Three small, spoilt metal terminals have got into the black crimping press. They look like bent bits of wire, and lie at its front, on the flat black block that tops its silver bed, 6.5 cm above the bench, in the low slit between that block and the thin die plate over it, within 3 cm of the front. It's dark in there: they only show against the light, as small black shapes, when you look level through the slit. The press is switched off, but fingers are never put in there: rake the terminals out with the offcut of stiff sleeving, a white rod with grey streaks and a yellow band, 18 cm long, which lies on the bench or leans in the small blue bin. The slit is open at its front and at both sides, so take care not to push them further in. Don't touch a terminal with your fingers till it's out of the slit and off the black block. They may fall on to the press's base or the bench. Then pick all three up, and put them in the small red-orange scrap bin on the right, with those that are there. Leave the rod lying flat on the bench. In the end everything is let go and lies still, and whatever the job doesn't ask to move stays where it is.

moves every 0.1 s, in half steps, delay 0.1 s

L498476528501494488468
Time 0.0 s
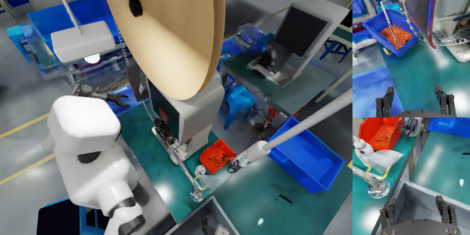C557 R544727256542559569586498449072e437689201 L419728430580557519522501402073e342703343

L496452555502488475468
L495442572503486471479e500504532
L495442572501486469495e495496535
L491448571501486474500
L492444572502486472500
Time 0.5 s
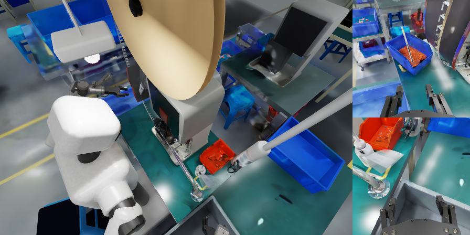C557 R544727256542559569586498449072e437689201 L419716444588538527531496405042e343704349

L495440572501486469485
L495442572501484469485e514510533
L497466544502490482491e502500518
L499494512
hold
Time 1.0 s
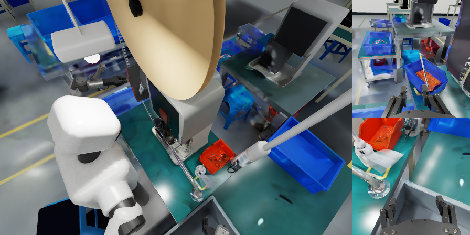C557 R544727256542559569586498449072e437689201 L418704458591519537539490409027e347708356

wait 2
L505504503497500498500e504502505
L521516512493502496500e514510514
L543532522487502491500e529518529
L570546528480504487500e543526543
L596556533476506486500e557528558
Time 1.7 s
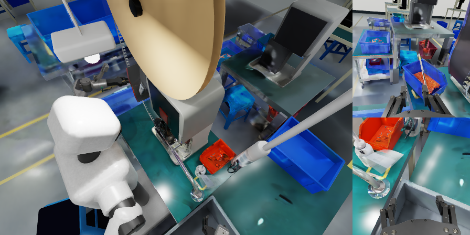C557 R544727256542559569586498449072e437689201 L424709461592518535538482409027e351710360

L621560536473510489500e570526569
L641560530471512493500e579520580
L655556525472514495500e586510584
L661552519474518502500e591498588
L656544516479518510500e591484590
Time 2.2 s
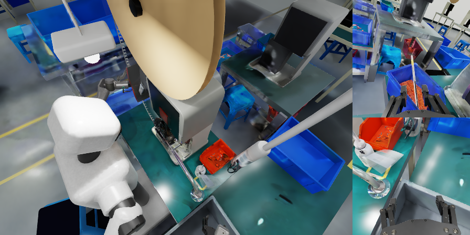C557 R544727256542559569586498449072e437689201 L456725468596519521528458413027e369714378

L644532515483516515500e587472585
L624526516488514518500e580464578
L600520519491510520500e572456572
L575514524494508523500e561452563
L553508529497506522500e551452554
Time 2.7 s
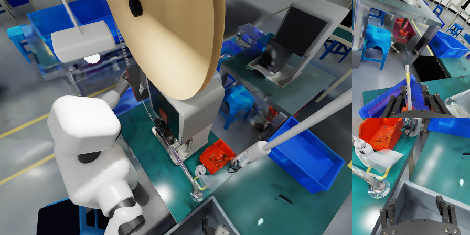C557 R544727256542559569586498449072e437689201 L487734472593536507525451416027e388707397

L533502530499502519500e540458541
L519502525500500514500e527468528
L509500516502498508500e513480516
L502500508e504492505
hold
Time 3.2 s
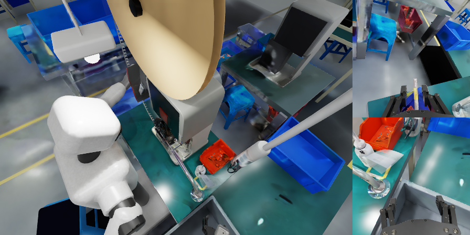C557 R544727256542559569586498449072e437689201 L494735478588547506530454416027e396699405

hold
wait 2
L505504496500502500500
L509508494
L512510493501504498500
L512508493
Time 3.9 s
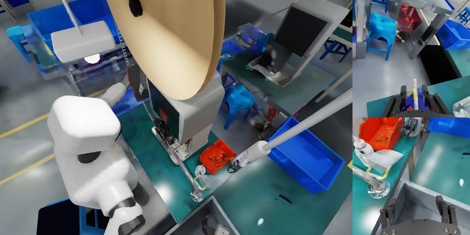C557 R544727256542559569586498449072e437689201 L495736477588547505529455416027e397699405

L511508495
L507506497500502500500
L506506499
L506506499
L507506497
